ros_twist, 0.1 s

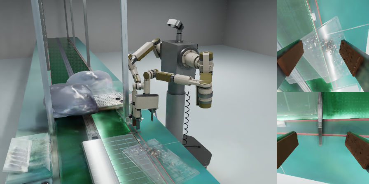R 402 143 58, 2 18 -98, -4 -98 -18, 84. L 401 341 208, 0 0 -100, -97 25 -1, 66. Camera 944 1678 924, -32 -88 -34, -94 34 0

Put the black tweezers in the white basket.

right_twist: {linear: {x: 0.021, y: 0.022, z: 0.001}, angular: {x: 0.04, y: -0.05, z: -0.03}}
right_gripper: {position: 0.084}
left_twist: {linear: {x: 0.000, y: 0.000, z: 0.000}, angular: {x: 0.00, y: 0.00, z: 0.00}}
left_gripper: {position: 0.066}
